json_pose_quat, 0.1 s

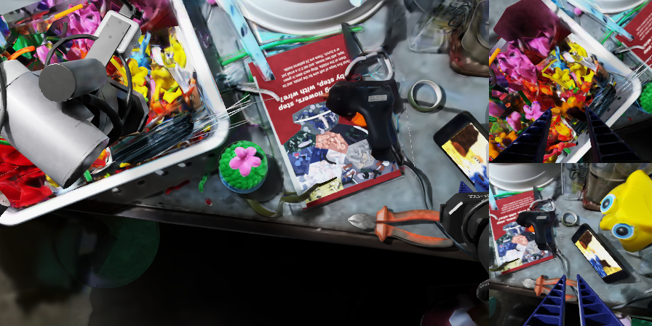R 346 -173 166, 56 12 -82, 20 -98 0, 17. L 404 301 158, 41 -8 -91, -31 -95 -6, 47. Camera 178 100 1062, 17 3 -98, 15 -99 0
{"right": {"position": [0.346, -0.173, 0.166], "rotation": [0.032, -0.948, -0.098, -0.300], "gripper": 0.017}, "left": {"position": [0.404, 0.301, 0.158], "rotation": [0.004, 0.964, -0.160, 0.213], "gripper": 0.047}}

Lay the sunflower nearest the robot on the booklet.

{"right": {"gripper": 0.018}, "left": {"position": [0.432, 0.244, 0.159], "rotation": [0.003, 0.964, -0.154, 0.217], "gripper": 0.044}}
